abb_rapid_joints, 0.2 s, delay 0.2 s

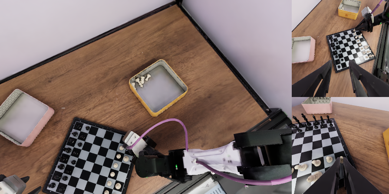R joints 63 99 32 26 32 23, 248 -5 43, 76 34 -56, 42 -91 1, 7. L joints 18 78 69 -76 42 82, 260 269 206, 27 -61 -74, -91 -41 0, 38. Camera 152 -9 750, 29 -19 -94, -52 -86 2
T_ROB_R: MoveAbsJ [63.4,98.7,32.4,26.0,31.7,23.3], vmax, fine, tool0;
T_ROB_R: g_MoveTo 6.5;
T_ROB_L: MoveAbsJ [17.6,78.2,69.4,-75.6,42.1,81.6], vmax, fine, tool0;
T_ROB_L: g_MoveTo 38.1;

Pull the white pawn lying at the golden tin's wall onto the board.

T_ROB_R: MoveAbsJ [63.4,98.7,32.9,26.4,31.9,23.7], vmax, fine, tool0;
T_ROB_R: g_MoveTo 1.3;
T_ROB_L: g_MoveTo 39.2;
